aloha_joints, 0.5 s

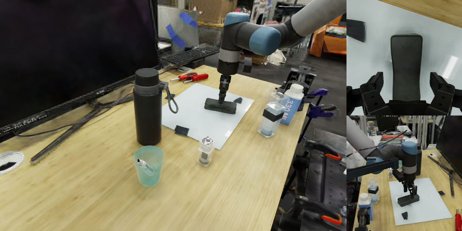R joints -209 -68 113 -135 -90 134, 534 -138 59, 0 0 -100, -30 95 0, 68. Camera 303 581 450, 45 -70 -56, -83 -56 4
[-3.640, -1.184, 1.976, -2.359, -1.572, 2.337, 0.80]

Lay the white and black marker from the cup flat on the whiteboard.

[-3.589, -1.225, 1.986, -2.331, -1.534, 2.264, 0.79]
